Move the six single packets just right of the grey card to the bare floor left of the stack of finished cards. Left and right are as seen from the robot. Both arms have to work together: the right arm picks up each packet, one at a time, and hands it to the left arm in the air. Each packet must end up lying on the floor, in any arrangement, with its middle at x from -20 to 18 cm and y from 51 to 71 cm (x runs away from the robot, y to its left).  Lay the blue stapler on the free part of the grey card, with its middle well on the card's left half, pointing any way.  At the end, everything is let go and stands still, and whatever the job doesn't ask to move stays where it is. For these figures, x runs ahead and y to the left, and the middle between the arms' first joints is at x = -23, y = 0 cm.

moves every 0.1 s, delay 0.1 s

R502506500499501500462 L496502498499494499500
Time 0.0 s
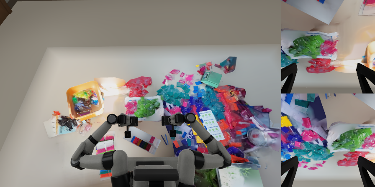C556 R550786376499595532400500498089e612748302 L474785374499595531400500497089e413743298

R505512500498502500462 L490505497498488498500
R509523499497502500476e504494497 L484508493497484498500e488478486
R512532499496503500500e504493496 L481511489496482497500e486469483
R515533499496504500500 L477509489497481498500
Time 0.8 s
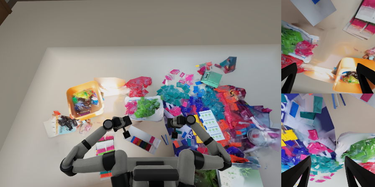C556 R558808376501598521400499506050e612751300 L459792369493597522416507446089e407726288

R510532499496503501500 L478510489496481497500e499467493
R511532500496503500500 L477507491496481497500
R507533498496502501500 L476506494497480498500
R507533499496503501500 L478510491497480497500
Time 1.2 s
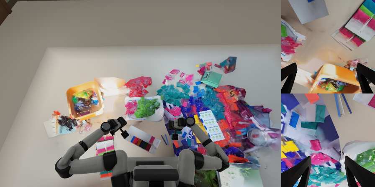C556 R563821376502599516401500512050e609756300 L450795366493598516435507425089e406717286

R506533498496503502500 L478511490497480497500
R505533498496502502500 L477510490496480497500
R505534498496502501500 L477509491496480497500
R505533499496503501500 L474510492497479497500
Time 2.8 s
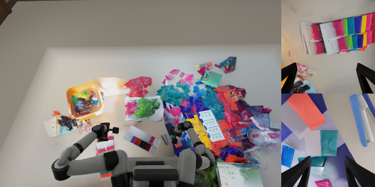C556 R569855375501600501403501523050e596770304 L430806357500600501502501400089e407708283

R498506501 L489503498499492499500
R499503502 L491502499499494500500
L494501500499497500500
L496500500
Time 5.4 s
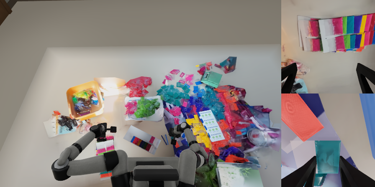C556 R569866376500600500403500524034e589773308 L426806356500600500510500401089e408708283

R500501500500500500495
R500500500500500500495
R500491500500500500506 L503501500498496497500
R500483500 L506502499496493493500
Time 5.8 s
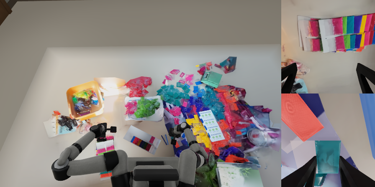C556 R568865376500600500403500524033e590773308 L427807356502600499512498401089e407709283

R496473499498502502500 L509503499494491490500
R494469497495503504500 L510503501493490489500
R496476499496502504500 L508502502495493493500
R491480498494503505500 L509503501495493493500
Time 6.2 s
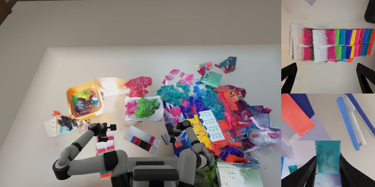C556 R564855375493600495404495527033e593771308 L431808355517598491522487403089e407713284

R481477497492505507500 L511503499494491490500
R484481500495504505500 L507503500495492493500
R484485498494505505500 L507503500495492493500
R479484495492506506500 L511502501493491490500
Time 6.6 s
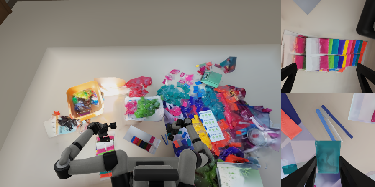C556 R557847374484598487406489534033e594768309 L435809355530594486530477407089e407717285

R479487496494504506500 L507502500495493493500
R481485500494504506500 L508503501495493493500
R474481498492506508500 L510504500493490491500
R480485499494505506500 L508504500494492493500
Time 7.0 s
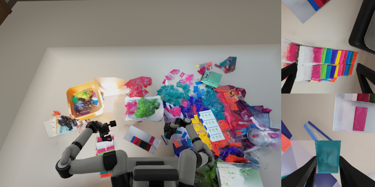C556 R548841372472593478411483542033e594766311 L439809356544588483537465414089e407721287

R479486498494504506500e502489508 L509503499494493492500
R472482496492505507500e501486509 L511503499493491490500e502508505
R480483501495504506500 L507504499494492493500e502505504
R482483503495505506500 L509503500494492493500
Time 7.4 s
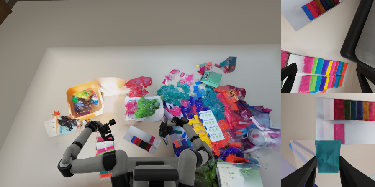C556 R538835370463588471415480548033e594763313 L443811355556581480540453422089e407725288

R474481498492506508500 L511500503494491490500
R479485498494504506500e500491506 L508502500495493493500
R477485497494503506500e500490507 L508503499494493493500
R473480500493506508500 L511504500493490490500
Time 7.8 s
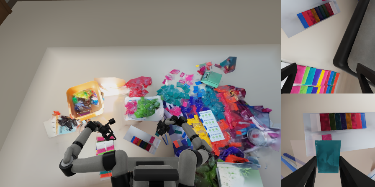C556 R528829368453581465420477555033e593762314 L447810356567572482542443429089e407728290

R481484502495506506500 L508505499494492492500
R478485498494504507500 L509505497493493493500
R471482496492505509500 L511503499492491491500
R475485497494504507500e498495505 L508503500494493492500
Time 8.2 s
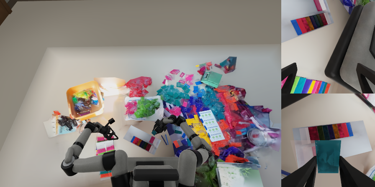C556 R519821368441571462428475565033e593761315 L451811357579560485541431441089e408732290

R477488497493504508500e497496505 L509504499493492491500
R479488499491507509500 L512503500492490489500
R478489501490509510500 L514504499490489488500
R474490498491508511500 L514505499490488488500
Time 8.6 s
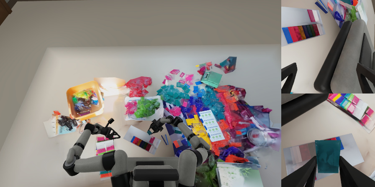C556 R512817367431561460436475573033e591762316 L456811357588547490537420452089e409736291

R471493497490507512500 L514504500490488488500
R472493497489507512500 L513505501490488488500
R471494498490508512500 L513505501491488488500
R473498499490508511500 L514505500491489488500
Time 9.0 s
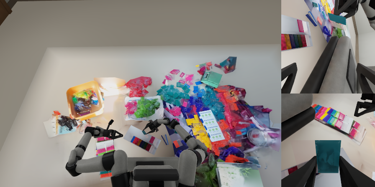C556 R500814365419543460447476581033e587767315 L462811359596527501526409468089e410742291

R473500498489508511500 L513505500490489488500
R473499498489508512500 L513505500490489488500
R473499497489508512500 L513505500490489488500
R473499497489508511500 L514505500489489488500
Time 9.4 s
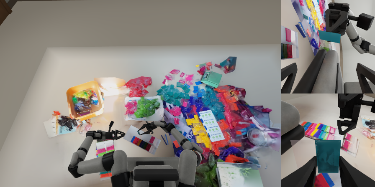C556 R490814364410524463459482589033e582773312 L467811360598510515512402482089e411747289

R473499496489508511500 L514505499490490490500
R475499496490507511500 L514506498492493492500
R483500497493505507500 L509505497495496495500
R486500499495504505500 L509503499498499498500
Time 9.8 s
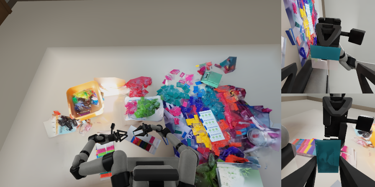C556 R481814361405507470469489595033e577779309 L472811361597499526501400492089e412751288

R487499500496503504500 L507503499
R486497499496503504500 L508502499
R489499498496503504500 L508502499
R492501498497502503500 L507502499
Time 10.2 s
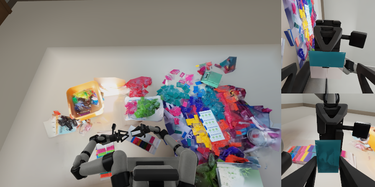C556 R477813361404502473473492596033e574781308 L473813362597499526501400493089e413753288

R491500499 L507501499
R491499500 L507501499
R491499499 L508500499
R492500498 L509500499
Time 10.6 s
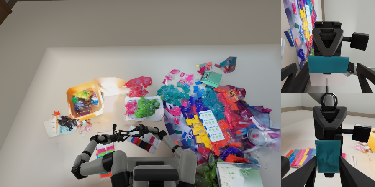C556 R475812361403500474474492596033e573781307 L474813362596500527502400494089e413753288

R495501499 L508499499500501500495
R497502499 L506498498500501500495
R498502499 L505498498500501500492
R498502499 L505498498501501500492
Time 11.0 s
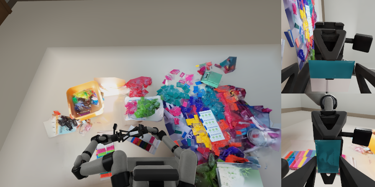C556 R474812361403499474474492596033e572782308 L475813362596500527501400494082e413754289

R498502499 L504499498500501500492
R498502499 L505499497500502500492
R498502499 L503500497500501500492
L502500498500501500492
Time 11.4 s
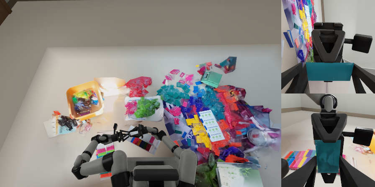C556 R473813361403500474474492596033e572782308 L476812362596499526501400493068e413754289

L501501498500501500492
L500501499500500500492
L499501499499500500492
L500500500500500500492
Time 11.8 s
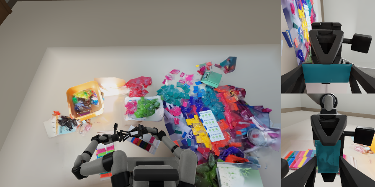C556 R473813361403500474474492596033e572782308 L476812362597499526501400493062e413754289

L500500499500500500495
L500501499500500500495
L500500500500500500506
hold
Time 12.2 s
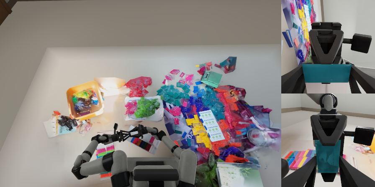C556 R473813361403500474474492596033e572782308 L476812362597499526501400493061e413754289

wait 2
R500500500500500499518
R500500500500500499518
R501499499500500500512
R502499501
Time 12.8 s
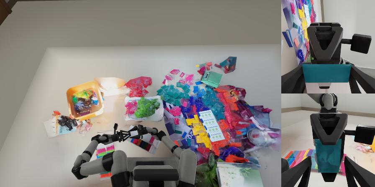C556 R473813360403500474474493596050e572782307 L476812362597499526501400493061e413753288

R501498501
R501498501
R508498502 L493500499500501504500
R514499503 L486500497501503508500
R526503504501500496500 L475502494501504512500
R535505504502499492500 L468502494502505514500
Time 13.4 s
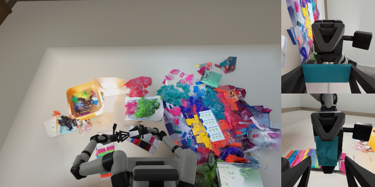C556 R477814361403502475474493596050e576780307 L472814360597507523509401493061e412750288

R539505505504499488529 L464503494502505514500
R538506504504499486529 L464502496502505514500
R538507502504499485516 L463503496502504514500
R537509500503500486500 L462504496502504514500
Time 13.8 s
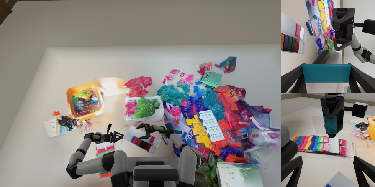C556 R493815363406521474472492596078e588773307 L457816356595529515530405489061e409742288

R537511500503500485500 L462505497502504514500
R538512499504500485500 L461506498502504514500
R537510499504499485500 L459507498502504514500
R537511499504500485500 L460508497501503514500
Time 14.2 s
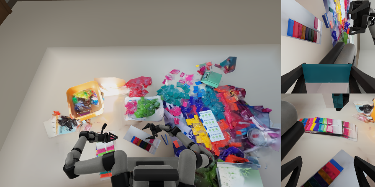C556 R505819363411538475470493595078e596766306 L445819355589544510545412484061e408737288

R537511499504500485500 L461508498501503514500
R537511498504500485500 L460508498502504515500
R538512499504500485500e516483493 L460508499502504514500
R537512498504499485500e515485492 L460508499502503514500
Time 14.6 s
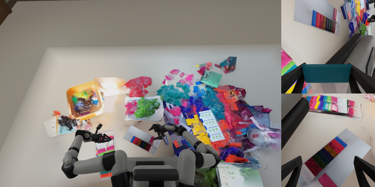C556 R519823362421557477468493594078e604758305 L431823352580560505560422480061e407734288

R537512498503500486500 L461509500503503514500
R537513497503500485500 L461510499503504514500
R537514497504500485500 L460511499502504514500
R535512498504500486500 L461511499502504515500
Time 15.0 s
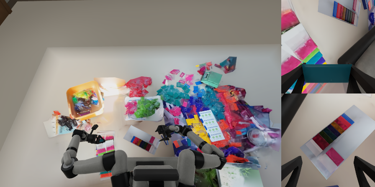C556 R534828362435574481466494594078e609751302 L415828350565576501573437474061e407734288

R536513497504500486500 L463511500503504514500
R536514496504500485500 L463512501503504514500
R535514496504500485500 L461514500502503515500
R535514497503500486500 L465515499502503514500
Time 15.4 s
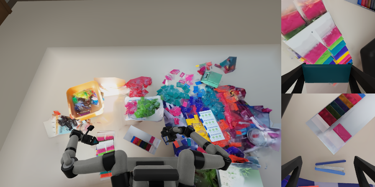C556 R548834360451586485465496593078e612746300 L402833350549587499582454467061e407735288

R535515497503500486500 L466517499502504513500
R534516497504500486500 L465519498502504514500
R532518496504499486500 L467520498502504514500
R531519496504499486500 L469521498502504513500
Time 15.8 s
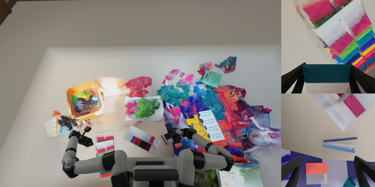C556 R559840359467594490463497593078e613743299 L390839349533594498587469461061e408738289

R529520496504500486500 L471522499502504513500
R525519496503500488500 L476522498502503511500
R518514497502500492500 L484517499502502508500
R512514497502500493500 L487515498501502507500
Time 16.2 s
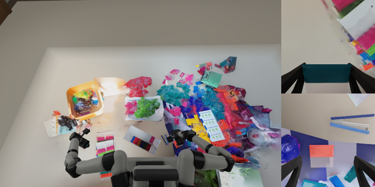C556 R568846359482598495462498592078e613743298 L381847348518598499588483457061e410743289

R511515498502501492500 L488514500501502508500
R510514496501501493500 L490513500501501507500
R504511497501500495500 L493511499501501505500
R504508500501500496500 L492507498500501504500
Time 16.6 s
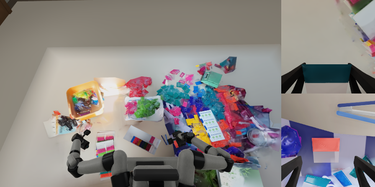C556 R573851358492600498462499592078e613745298 L379851349510600499588491454061e411747290

R503508499501500496500 L493507498501501504500
R502509499501500496500 L494507499501501505500
R501510498500500496500 L496509498501501505500
R501510498500500495500 L498509499500501504500
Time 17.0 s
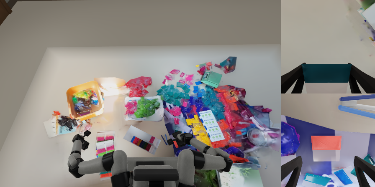C556 R574854359498600500462499592078e612747299 L377854349503600501588498452061e411749290

R501507498500500496500 L499507498500501503500
R500504497 L499504498
R501503497 L497502498
R502502498 L497501498
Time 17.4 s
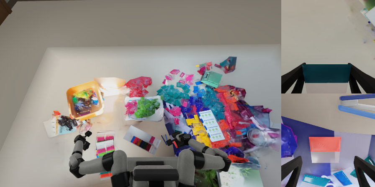C556 R573855359499600501461499592078e611748299 L377856349501600501587499451061e412750290

R502502498 L498500499
R501502498 L497500499
L498500499
L498500499
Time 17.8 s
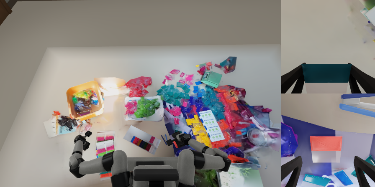C556 R574855359500600500462500592078e611748299 L377856349501600501587499451061e412750290

L498500499
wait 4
R500511499 L500513500
R500522498 L500526500
R497525497 L506528501
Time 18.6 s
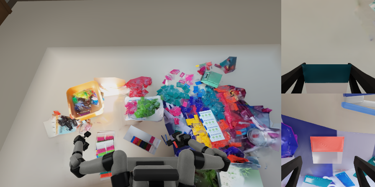C556 R575860357502600499463502593078e610751299 L373860347498600500588502452061e414753291

R495521500 L511523504
R495512505 L506510505
R497506505 L503502505
R498504503502501501495 L502498505501500499518
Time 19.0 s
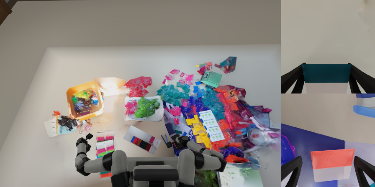C556 R575866357502600499463502593078e608755299 L376867347500600500588500452061e417759293

R498501501501500501495 L501498505500500500518
R498500502501500501492 L501498504500500500512
R498499502501500501492 L502498503
R499500502501500501492
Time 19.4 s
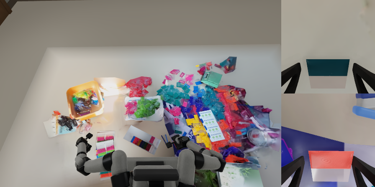C556 R574866357501600499463502593066e607756299 L376866348500600500587501451078e417759294

R498500502501500501492
R499499502501500501492
R500499501500500501492
R500499501500500500495
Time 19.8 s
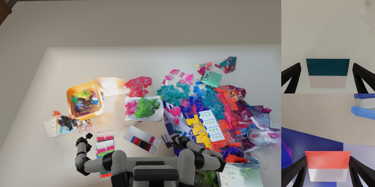C556 R574866357501600499463501593061e607756299 L376866348500600500588500452078e417758294

R501499501500500500495
R500488500500500500506 L502488502
R500476501 L502477502
R487461502499500505500 L509461502500499495500
